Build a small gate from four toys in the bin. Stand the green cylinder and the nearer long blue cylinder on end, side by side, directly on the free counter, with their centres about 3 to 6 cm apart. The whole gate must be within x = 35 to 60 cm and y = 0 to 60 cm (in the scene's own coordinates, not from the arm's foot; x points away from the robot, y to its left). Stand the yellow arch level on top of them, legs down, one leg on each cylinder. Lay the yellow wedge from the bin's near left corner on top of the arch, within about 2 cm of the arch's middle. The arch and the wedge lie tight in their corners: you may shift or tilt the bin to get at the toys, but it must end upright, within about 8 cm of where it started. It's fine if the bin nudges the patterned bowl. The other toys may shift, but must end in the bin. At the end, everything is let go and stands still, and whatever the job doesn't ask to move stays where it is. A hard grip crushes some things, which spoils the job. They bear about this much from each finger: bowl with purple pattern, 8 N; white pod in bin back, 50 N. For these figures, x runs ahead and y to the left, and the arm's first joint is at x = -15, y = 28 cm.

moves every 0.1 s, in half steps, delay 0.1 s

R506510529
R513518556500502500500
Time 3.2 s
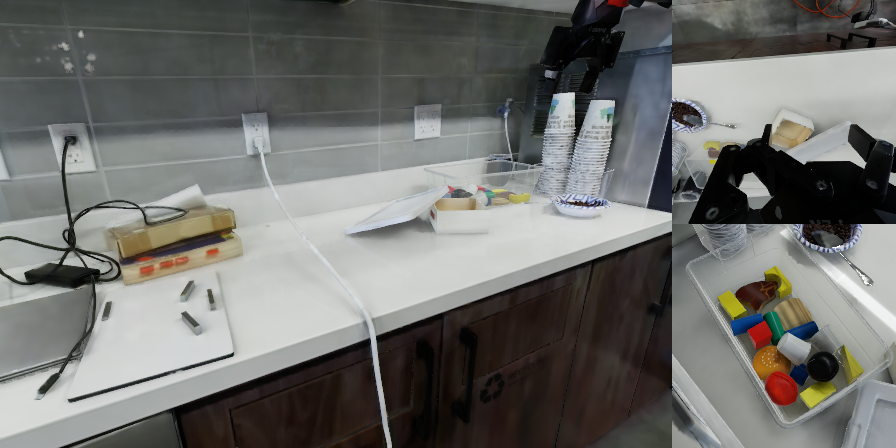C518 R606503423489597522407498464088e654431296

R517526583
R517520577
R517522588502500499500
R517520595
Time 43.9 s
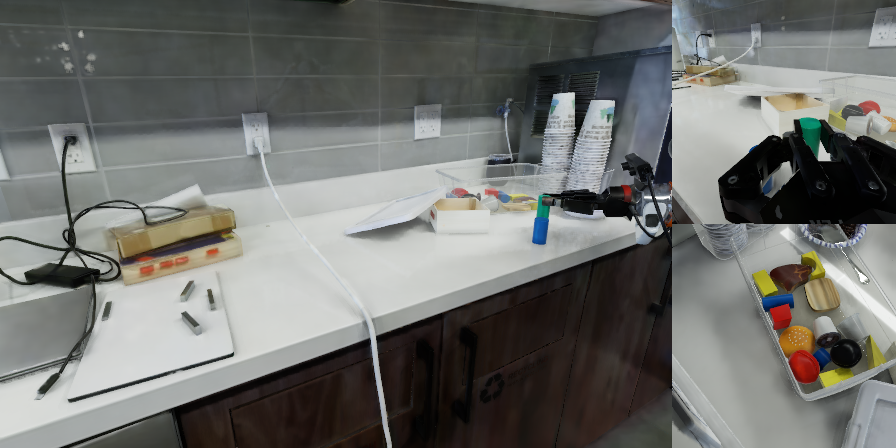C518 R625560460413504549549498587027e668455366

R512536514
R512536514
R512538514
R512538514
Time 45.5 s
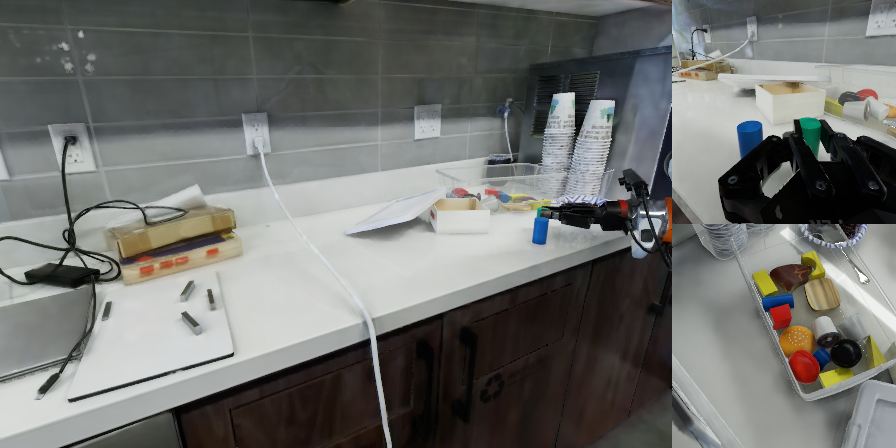C518 R626569462413503550550499587027e671462371

R498496496
R498496496
R498496496
R498496496
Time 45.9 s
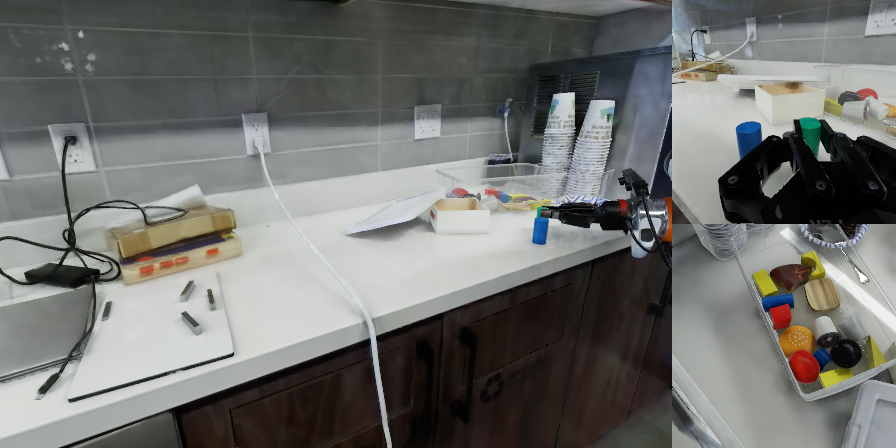C518 R626569462413503550550500587027e671462371

R498496496
R498496496
R498496496
R492498488
R489498483
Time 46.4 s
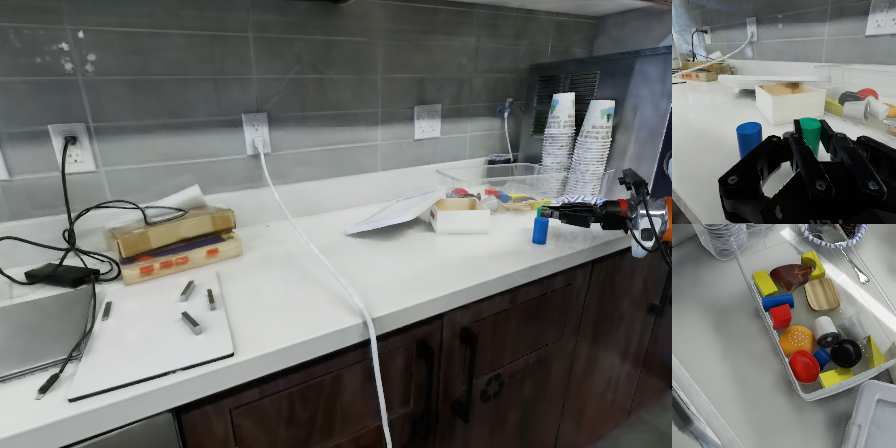C518 R626568462413503550550500587027e671462371

R485500479
R485502474
R485502474
R490504480
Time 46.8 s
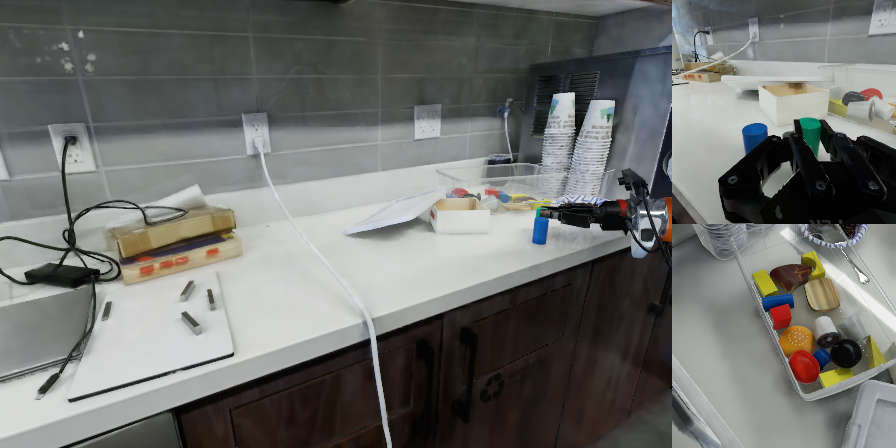C518 R625568461413503549549501587027e671461371

R493508486
R495510489
R495512491
R496510493
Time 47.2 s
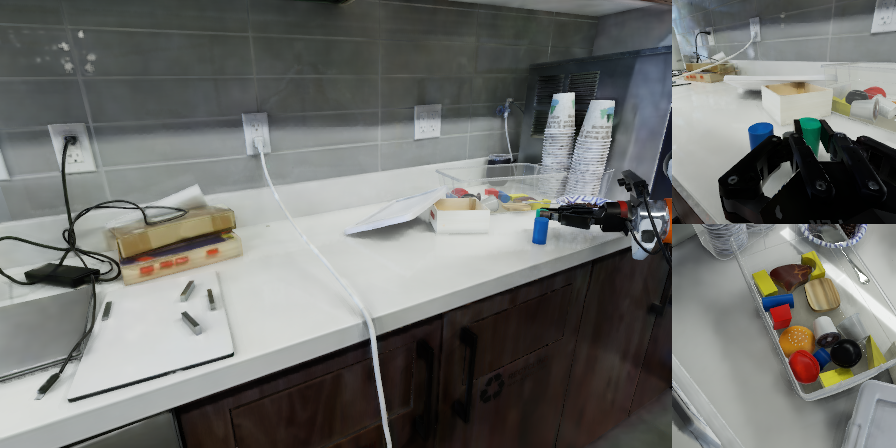C518 R624569459413504549549502587027e670461371

R496510493
R496510493504502498514
R496510493504502498512
R496510493504502498512
R497508495504502498506
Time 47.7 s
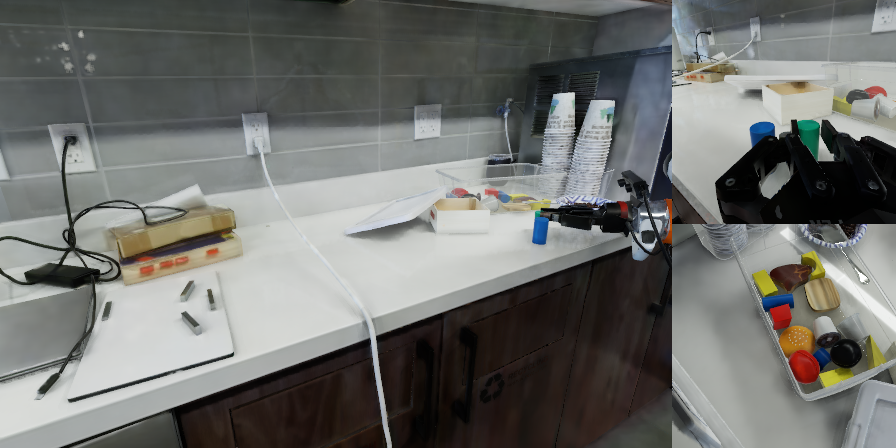C518 R624569459413504549549502587036e670461371

R499506498
R501504502
R502504504
R501502506
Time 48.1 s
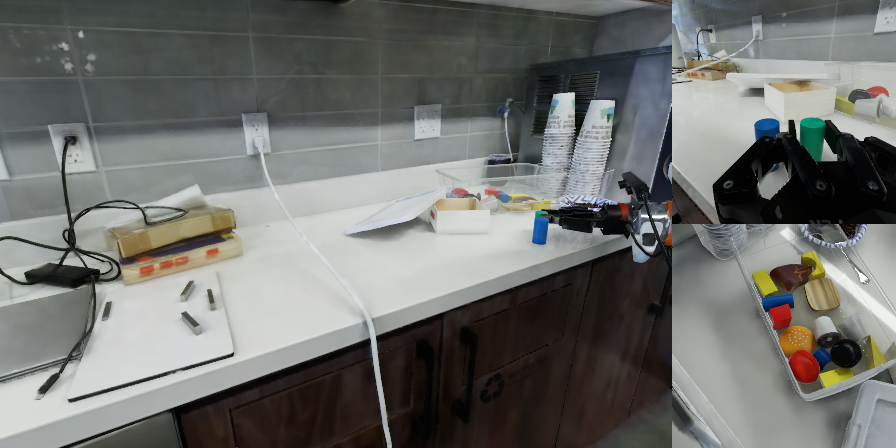C518 R624570458413504549549500587039e670461371

R500502504
R502502504
hold
hold
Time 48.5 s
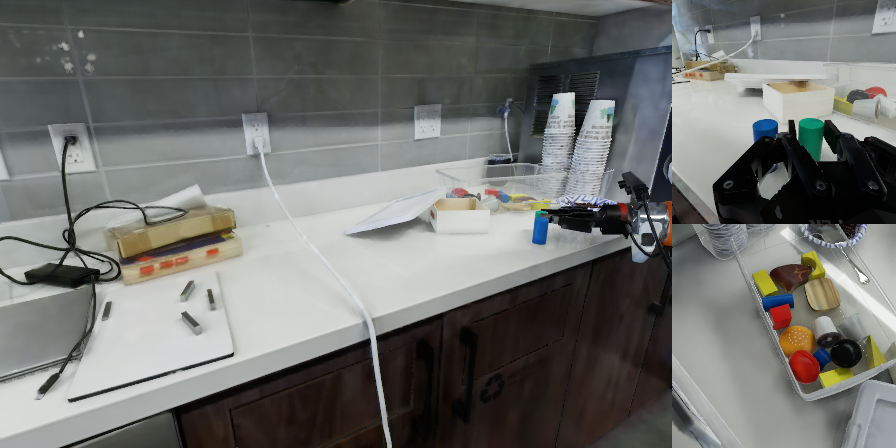C518 R624570458413504549549500587039e670460371

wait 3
R512464496501498497500
R520426490502496495500
R521388489507488487500
R519358484511480481500
R512364485511472474500
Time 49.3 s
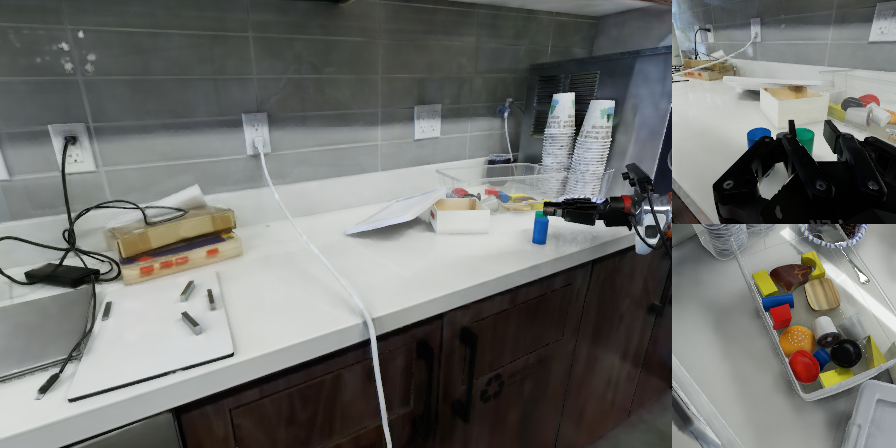C518 R626563460413504548548495587039e669457368

R507382487512468467500
R504422498513466464500
R505456513514466461500
R505480524513466460500
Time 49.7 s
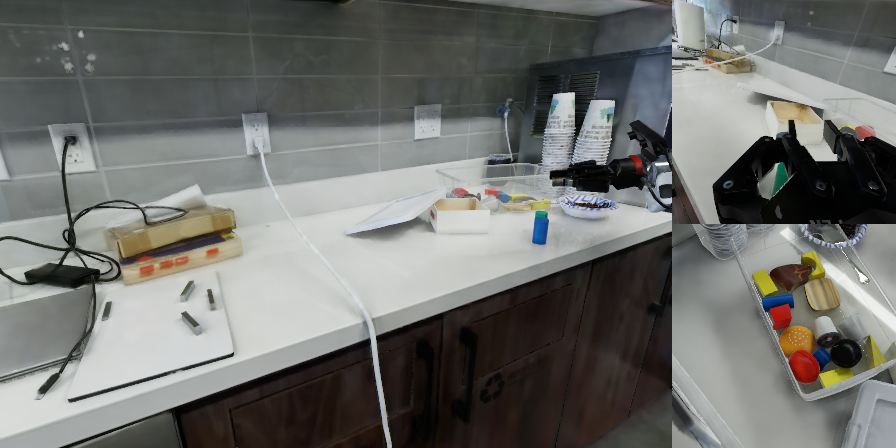C518 R628546460408513536533479592039e665448360

R507494532515466459500
R512496537517466458500
R514496540517464458500
R515498544519464457500
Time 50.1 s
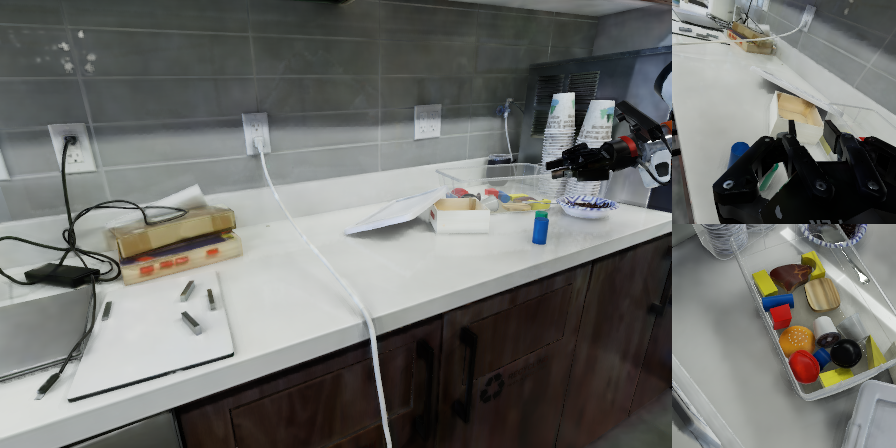C518 R628543463407528523512465593039e663447360

R518502545519464459500
R519502546521466458500
R519504546521466458500
R520504548523464457500
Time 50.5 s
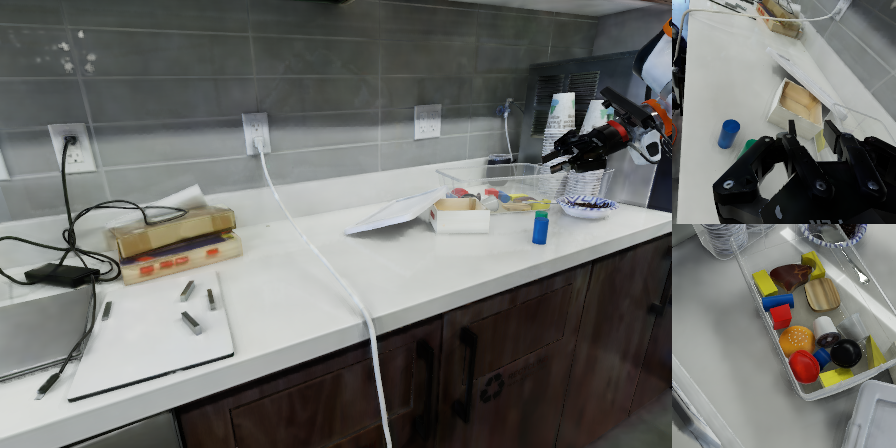C518 R629541468411544511489455589039e661449362

R521502550523464457500
R524504557523464457500
R527504562524466459500
R531508570524466459500
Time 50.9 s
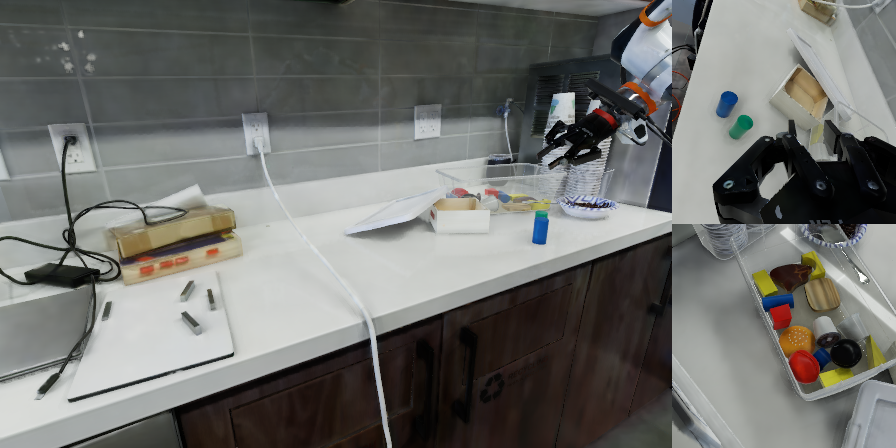C518 R629540474420560502465450579039e659451365

R531510574526466458500
R534512579526464458500
R533512582525464456500
R534512584525466456495
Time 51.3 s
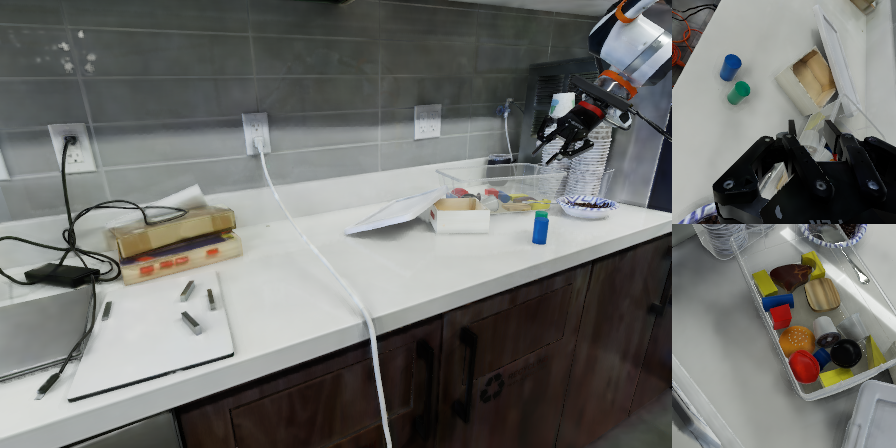C518 R632540482433574498443450565039e656455370

R534510584526466458495
R534508586526466458495
R537506587526466458500
R537506587526466458500
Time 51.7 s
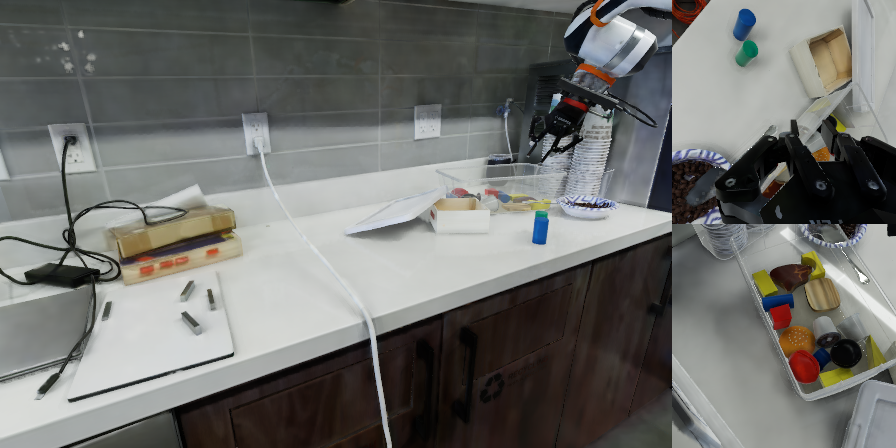C518 R634541492448586497424456547034e653462376

R537504587526466458500
R537504587525466456500
R538502588527466455500
R538500588527466455500
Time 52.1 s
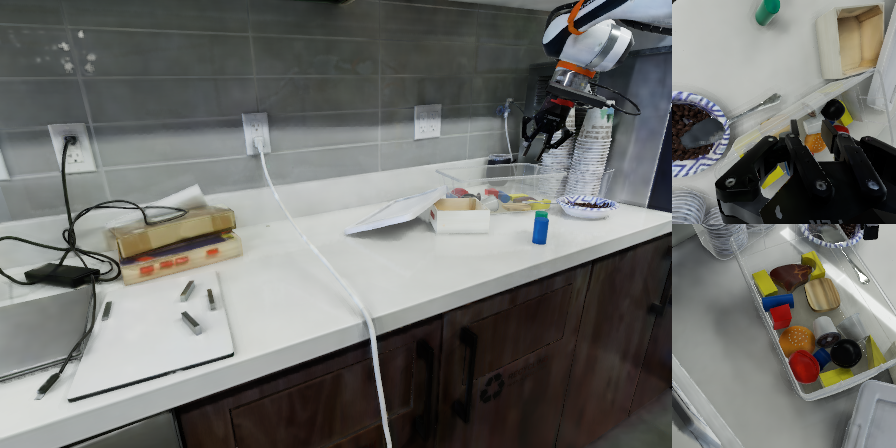C518 R636542501466594500410467528034e650469381

R538500588528466457500
R540506587528466459495
R539514586528468459495
R539538577526472462500
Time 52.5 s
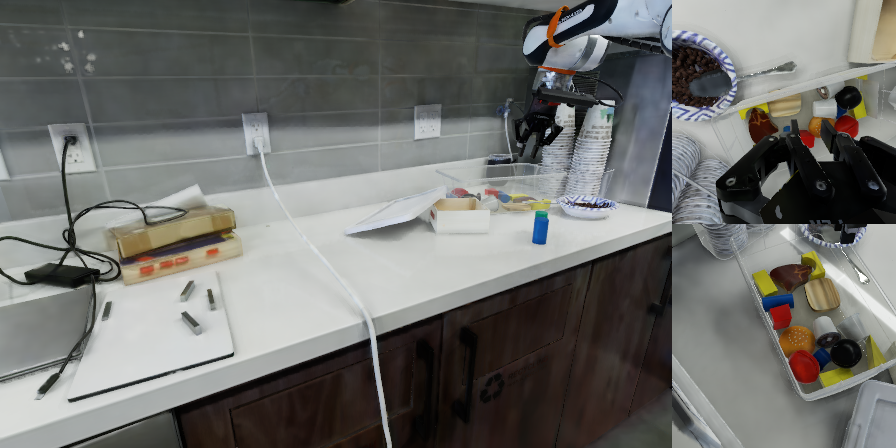C518 R638543511483598507402483508030e646478386

R536556567521476467500
R532558555518480473500
R532554545513486478500
R530544537512490483500
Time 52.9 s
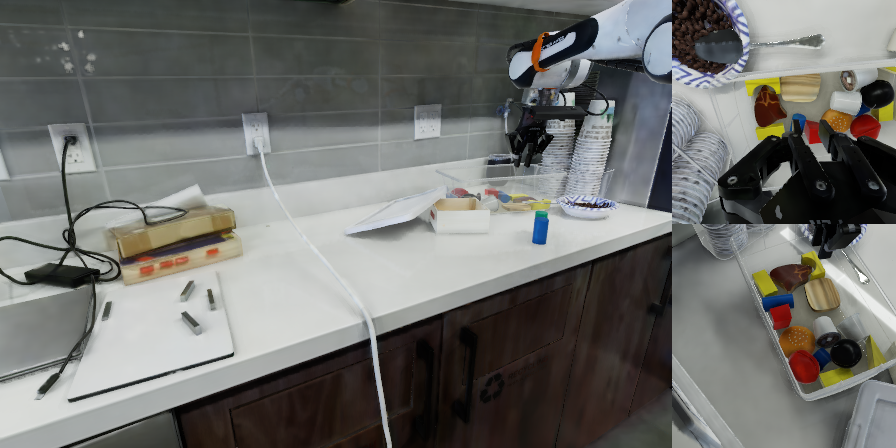C518 R640552519495599514400496496028e643484388

R530532532511492486500
R528524528511492486500
R526518525509494487500
R524514521508496489500
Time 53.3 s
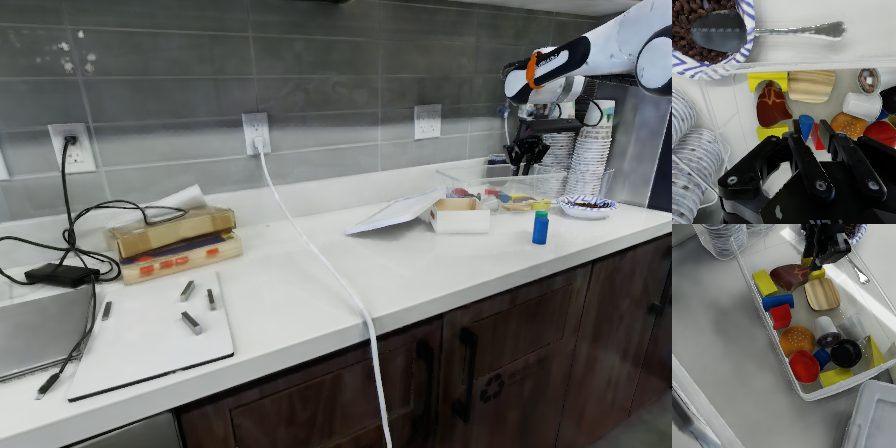C518 R641559522499599517400500491028e642488390

R522510518506496490500
R522508518506496490500
R524508517506496490500
R523510520508496489500
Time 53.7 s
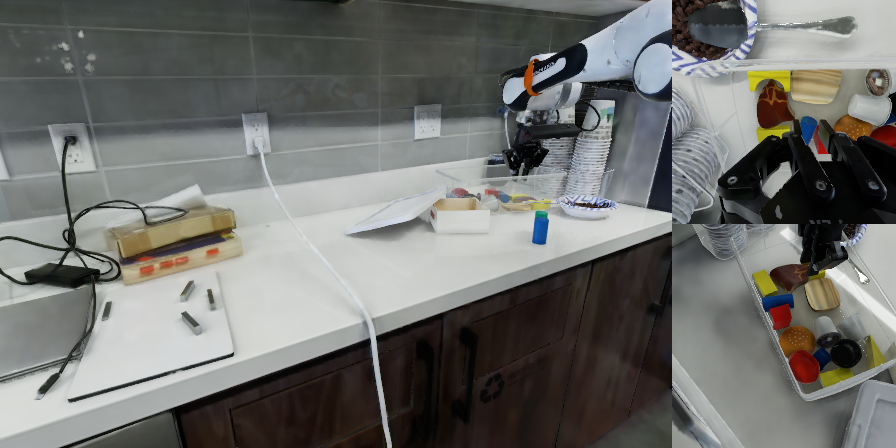C518 R641562522500598518401502490028e642490390

R522504518506498490500
R521500514507498492500
R520494512505498493500
R522492512505498493500
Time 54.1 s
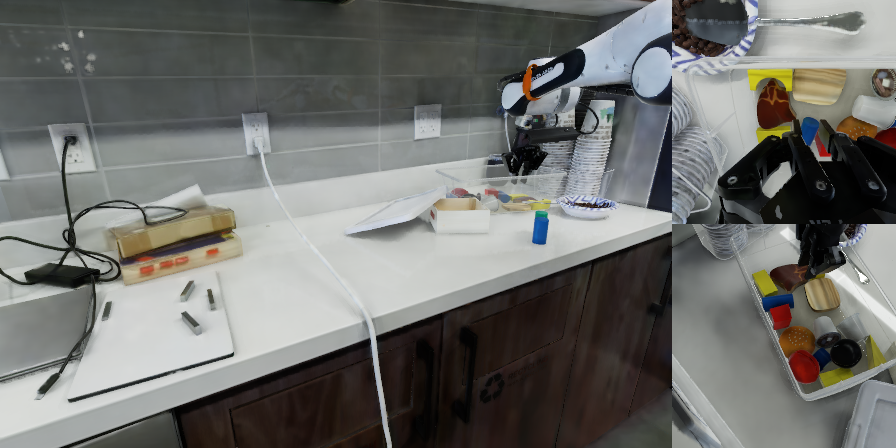C518 R642564523501598519401503489028e642491390

R522492509505498493500
R522492509505500493500
R519494506502500495500
R512494501
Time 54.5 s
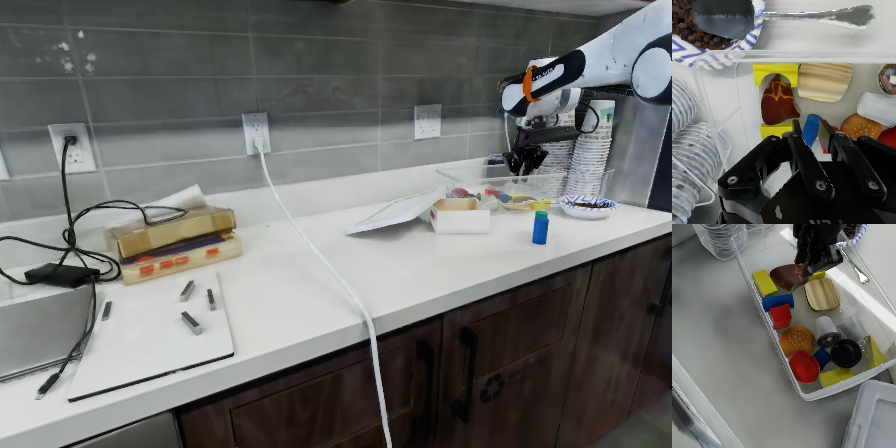C518 R643564524503598521401506488028e642491390

R504496500
R503496501
R500496500
R500496500
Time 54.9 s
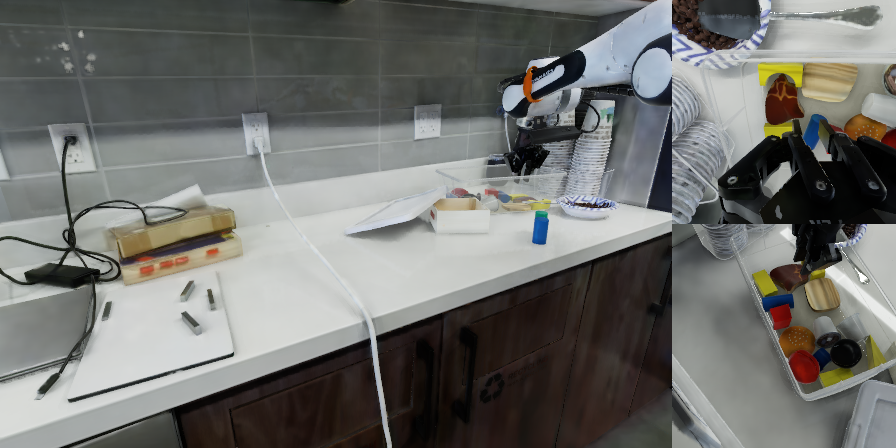C518 R644563525504598521401507488028e642491390

hold
hold
hold
hold
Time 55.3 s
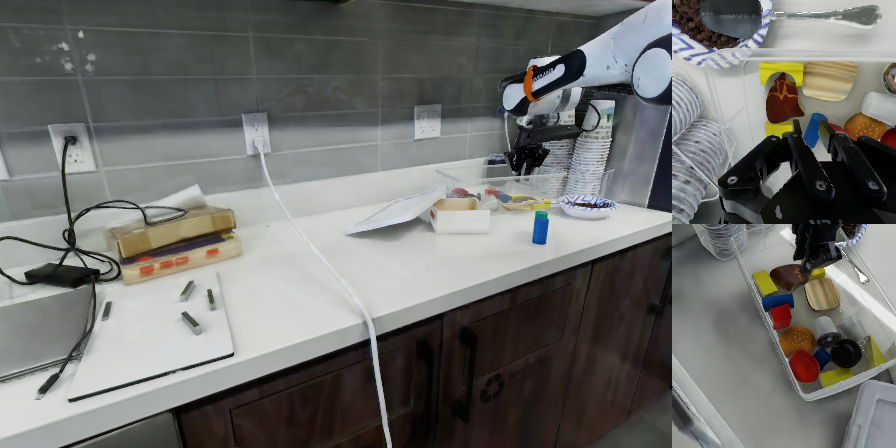C518 R644563525504598521401507488028e642491390

hold
R498504501
R498504501
hold
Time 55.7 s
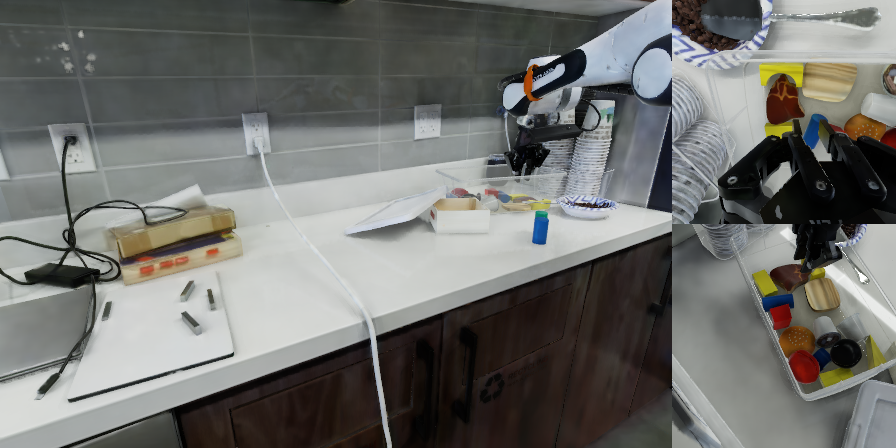C518 R644563524504598521401507488028e642491390

hold
hold
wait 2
R508518489494502501500
R519536475487502500500
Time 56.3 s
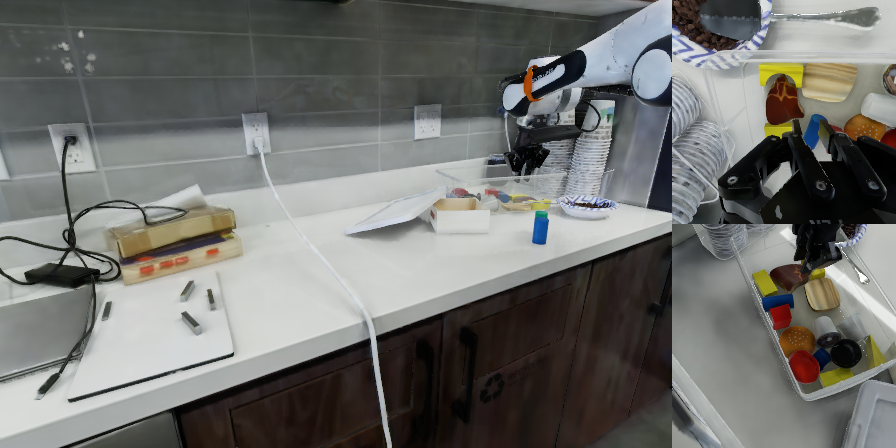C518 R644563524504598520401507488028e642492391

R518534478487502502500
R518540478489502501500
R514538479489502501500
R509532482489500501500
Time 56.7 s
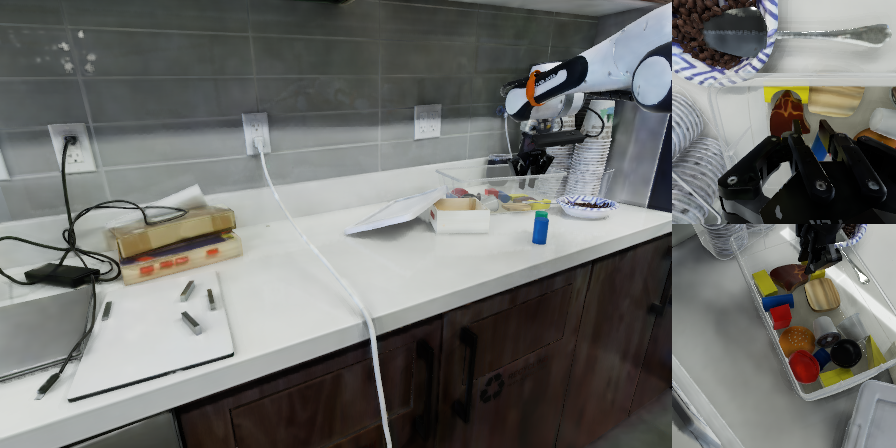C518 R647569521504599514401506489028e643494391

R504530487492500502500
R501528493e502514504
R500526496
R498520496
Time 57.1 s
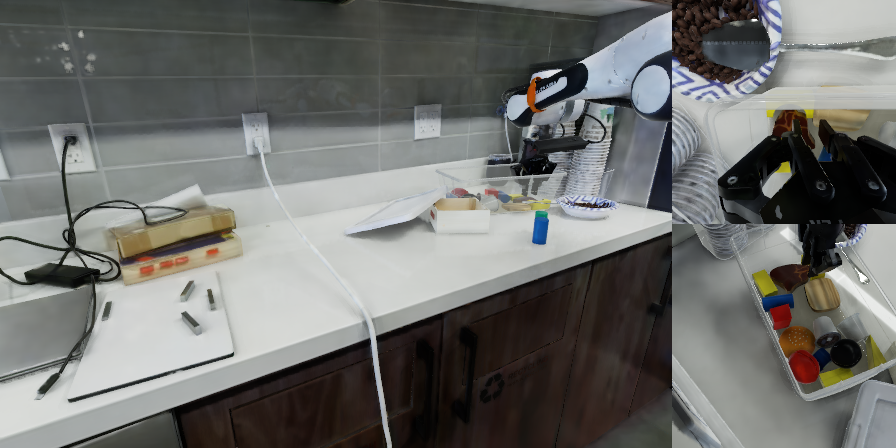C518 R649574519504599510401505490028e644497392

R497518499
R497516499
R498518501
R496522502
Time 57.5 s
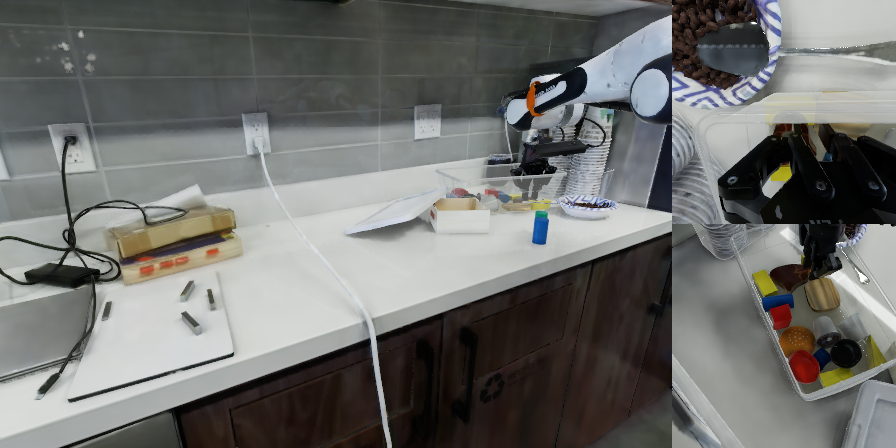C518 R649576518504599509401505490028e644498392

R496518502
R496512502
R496506502
R496502502
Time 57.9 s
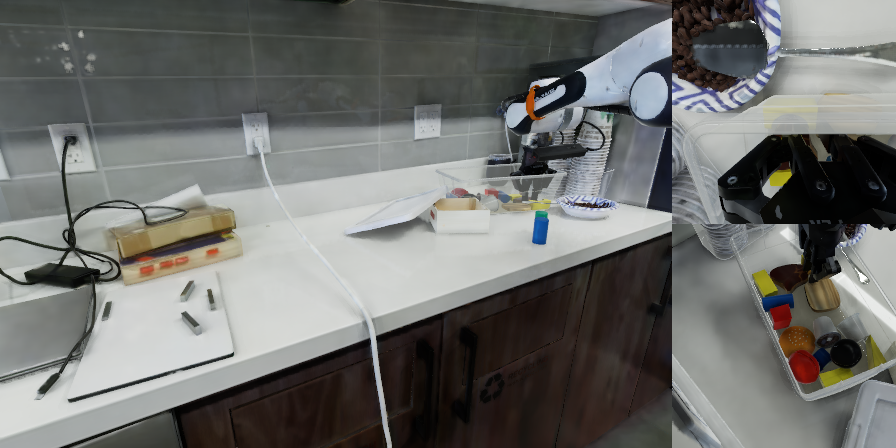C518 R649578518504600509401505490028e644499392

hold
hold
R496502497
R496500496
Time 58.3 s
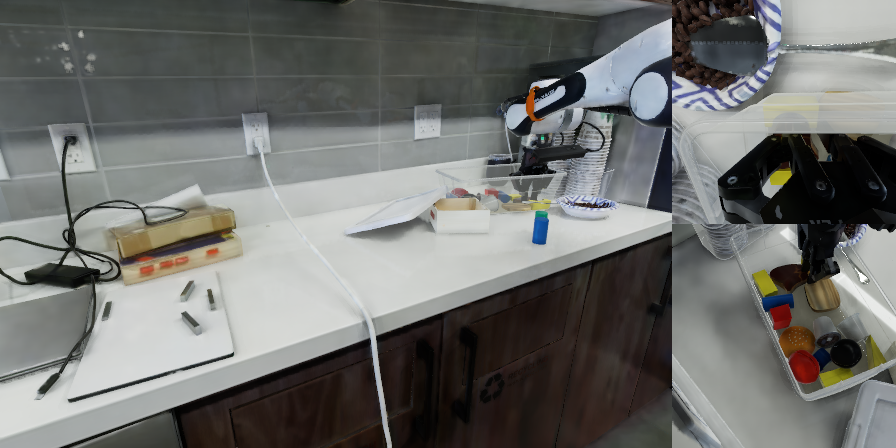C518 R649579519504599510401505490028e644499392

R497496495
R497496495
R499496494
R498496496
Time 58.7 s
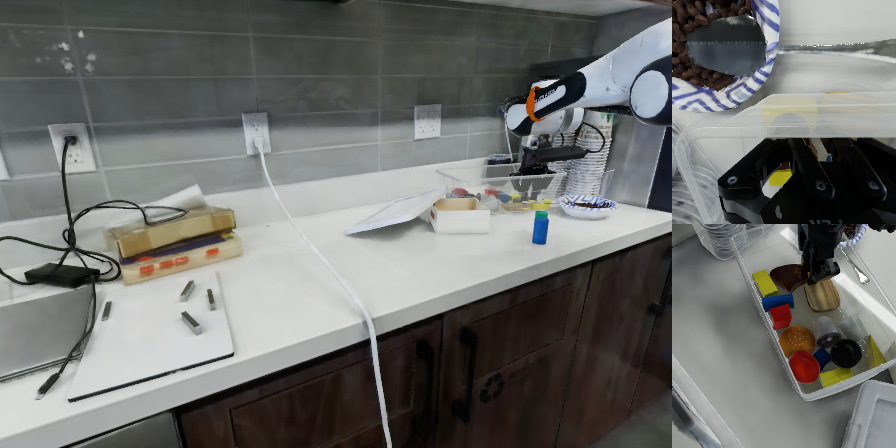C518 R649579518503599510401504490028e644498392

R499496498
hold
hold
hold
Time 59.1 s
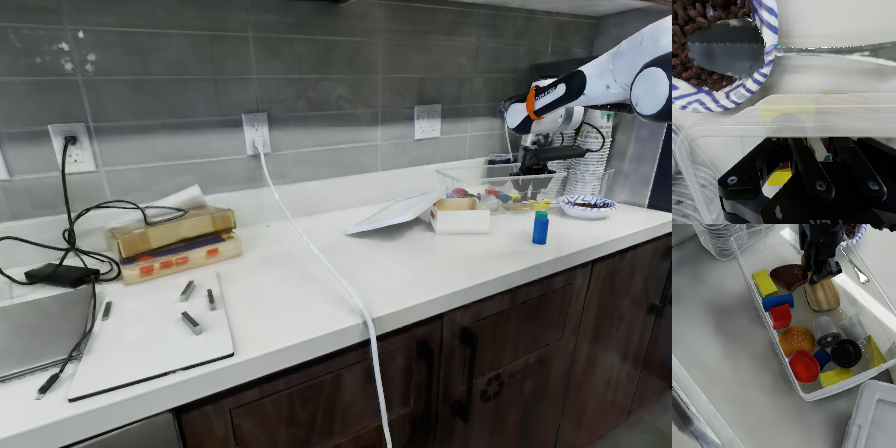C518 R648579518503599510401504489028e644497392

hold
hold
R503500501499500498472
R503500501499500498472
R503500501499500498475
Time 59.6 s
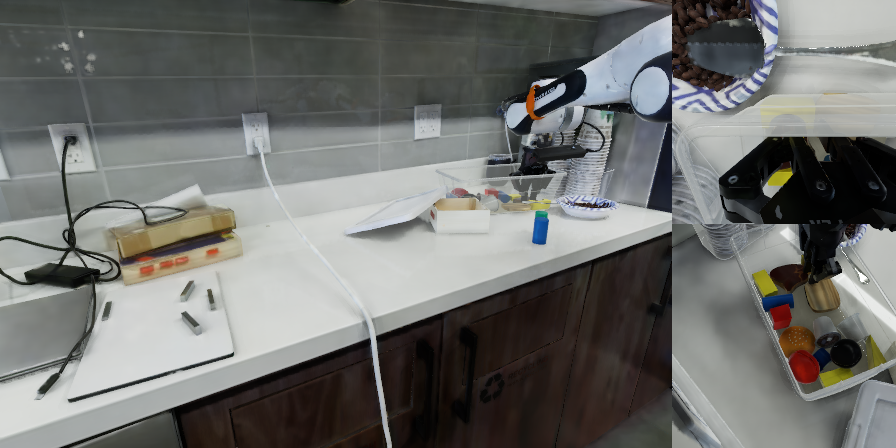C518 R648579518503599510401504489021e644497392

R503500501499500498484
R503500501499500498492
R503500501499500498493
R503500501499500498493
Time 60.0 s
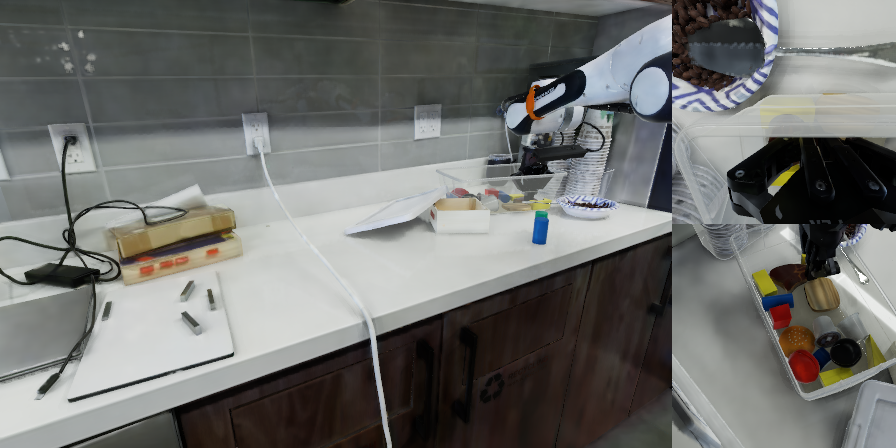C518 R648579518503599510401505489008e644497392

hold
hold
R502504504
R500506504
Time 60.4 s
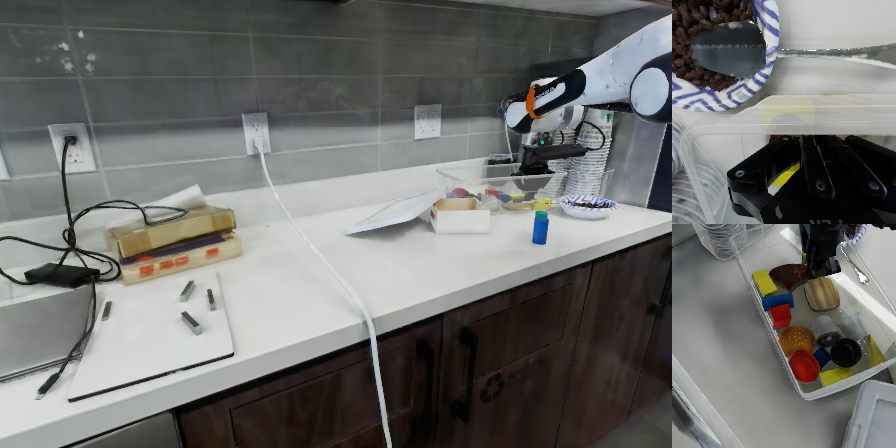C518 R649578518504599509401505489008e644497392

R499484503
R499460503
R488446504
R477442503
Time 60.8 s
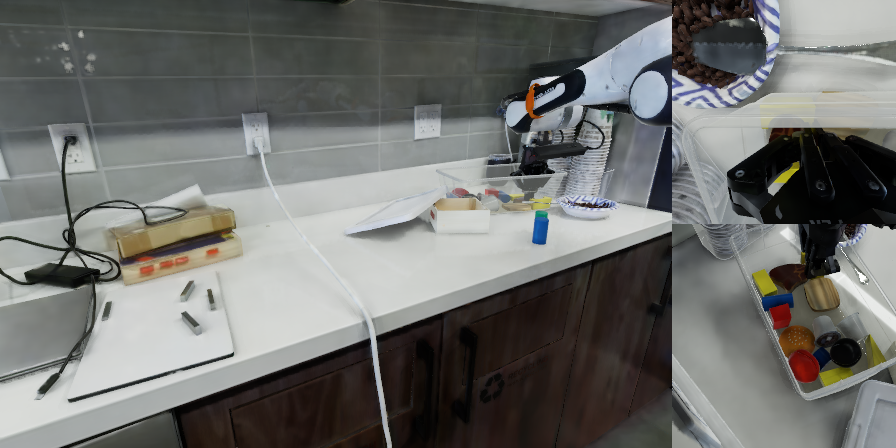C518 R648576518504599510401505489008e643498392

R453460504503500501493e482478496
R432478508504502500493e473480496
R425498507505504502493
R428508508507506501493
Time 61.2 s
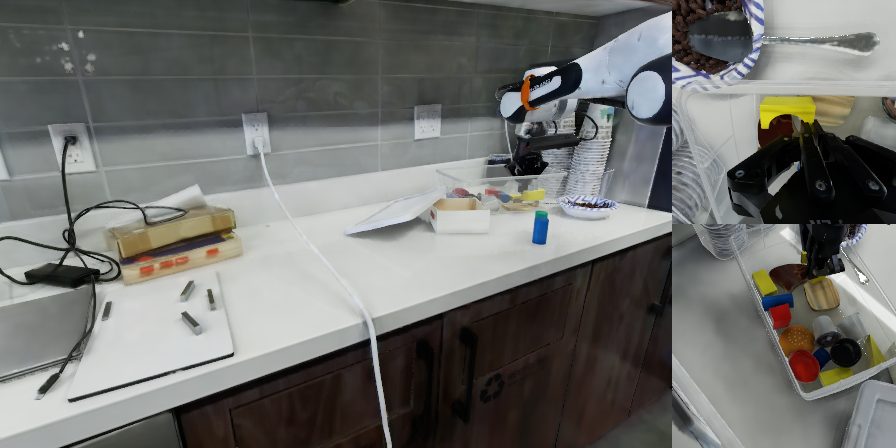C518 R642571520504599511401505487008e642498392

R449520510507506501493
R468530507506506499493
R487532505504506500493
R496528504504506500493
